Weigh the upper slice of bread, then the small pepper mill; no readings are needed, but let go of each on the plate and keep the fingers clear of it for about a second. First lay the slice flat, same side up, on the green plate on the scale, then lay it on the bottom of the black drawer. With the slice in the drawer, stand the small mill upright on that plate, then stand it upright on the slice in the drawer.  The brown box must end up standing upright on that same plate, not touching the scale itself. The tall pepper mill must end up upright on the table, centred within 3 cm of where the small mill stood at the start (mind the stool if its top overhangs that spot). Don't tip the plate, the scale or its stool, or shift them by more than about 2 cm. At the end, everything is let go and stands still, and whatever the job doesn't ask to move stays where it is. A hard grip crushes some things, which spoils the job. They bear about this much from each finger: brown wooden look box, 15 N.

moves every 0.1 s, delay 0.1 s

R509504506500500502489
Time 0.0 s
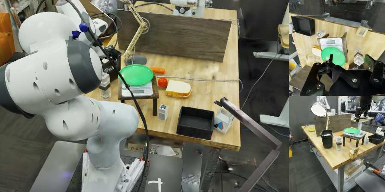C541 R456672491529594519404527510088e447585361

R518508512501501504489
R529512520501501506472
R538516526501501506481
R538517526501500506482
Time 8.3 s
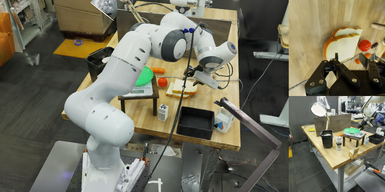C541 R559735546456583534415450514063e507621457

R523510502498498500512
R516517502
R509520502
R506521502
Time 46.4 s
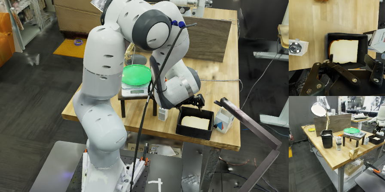C541 R552728481535593513592469475088e490582420

R499485501
R495486504500503502500
R491488507500506503500
R483497511499512505489
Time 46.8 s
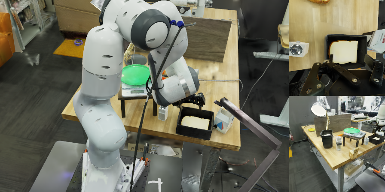C541 R553727483533593513592472472088e489582420

R478505514498517508489
R474509516497521510484
R474509517497522511494
R480507513497523511494
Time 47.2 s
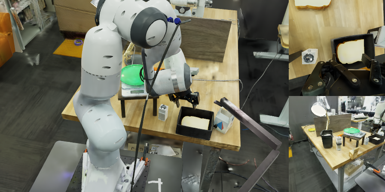C541 R546727487526596509588480456073e487581421

R488505509497523512500e510504501
R494503507498523512500e514505499
R498502506498524512500
R498502506499524513500
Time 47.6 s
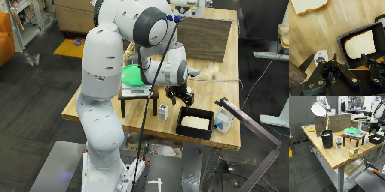C541 R541728489517598503579488440070e487581422

R496502508498525513500
R494501510498525514500
R493500511498525514500e520508498
R493500511498525514500e521508496
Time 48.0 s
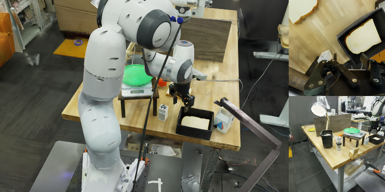C541 R540728488503600499561497421070e489582421

R493500510499525513500
R494499510499526514500
R493499510499526514500
R492498511498526514500
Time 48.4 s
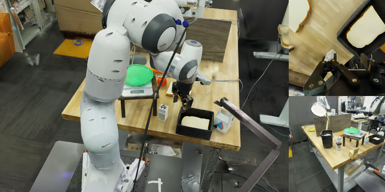C541 R538728488491600500540504408070e493583419

R492497511498525514500
R490496512498525515500
R489495512498525515500e517507495
R488494511498525515500
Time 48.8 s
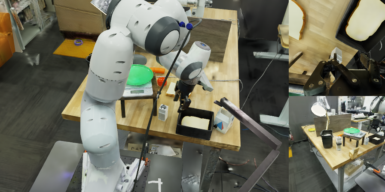C541 R536727489478598504515507401070e495584418

R487494511498525515500
R487494511498526515500
R486493511498525515500
R486492511498525515500
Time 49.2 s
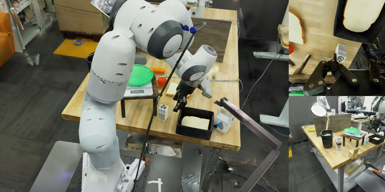C541 R533727490469595509492507401070e497584417

R485492511498525515500
R487493510498523514500
R487495508498520513500
R488499507498514510500
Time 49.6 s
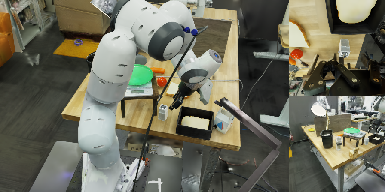C541 R530725491460590519467505406070e498585415

R488502506498508507500
R488504507498504505500
R488505508498502503500
R490505508498502502500
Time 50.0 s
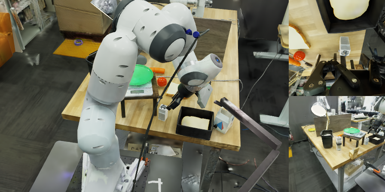C541 R528726492456587522457502410070e499585415

R493503508
R496502508
R498501508
R498501507
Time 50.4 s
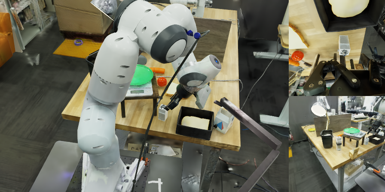C541 R526727492455587522457501410070e500586415

R498501507
R498501507
R498501507
R499501505
R500501503
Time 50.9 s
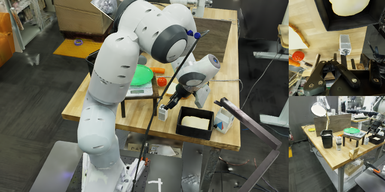C541 R525727493455587522456500410070e500586415

R502500501
R503500500
R503500500
R502500500
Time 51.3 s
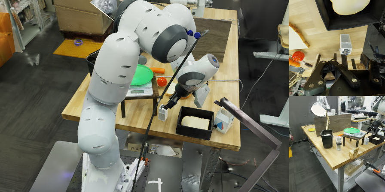C541 R525727494456587522456500410070e500586415

hold
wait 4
R497508501
R494516503
R491521504
